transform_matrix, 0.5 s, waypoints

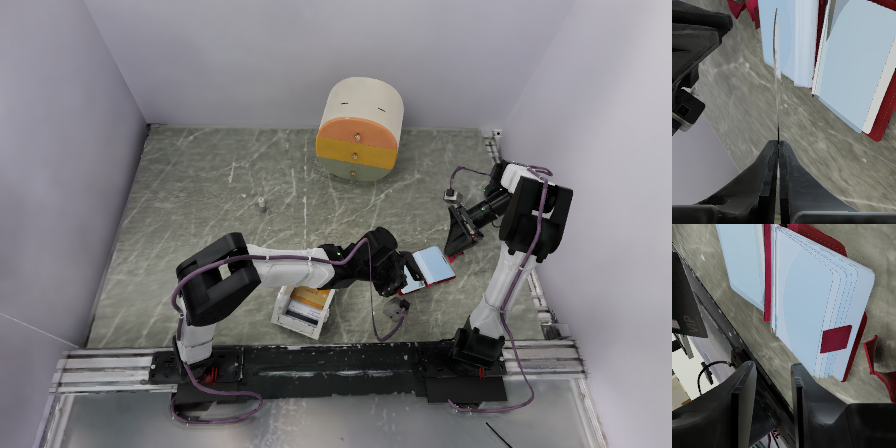R 268 -310 61, -25 74 -62, 20 -59 -78, 23. L 217 -174 99, 15 -78 -61, -21 58 -79, 0. Camera -175 35 938, 51 -5 -86, -3 -100 4
right matrix: 0.948 0.198 -0.250 0.268 0.319 -0.587 0.744 -0.310 0.001 -0.785 -0.620 0.061; gripper: 0.023
left matrix: -0.966 -0.212 0.145 0.217 -0.244 0.577 -0.779 -0.174 0.082 -0.789 -0.609 0.099; gripper: 0.000

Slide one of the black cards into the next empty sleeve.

right matrix: 0.948 0.197 -0.251 0.268 0.319 -0.586 0.745 -0.310 0.000 -0.786 -0.619 0.061; gripper: 0.024
left matrix: -0.978 -0.148 0.148 0.223 -0.200 0.446 -0.873 -0.189 0.064 -0.883 -0.466 0.090
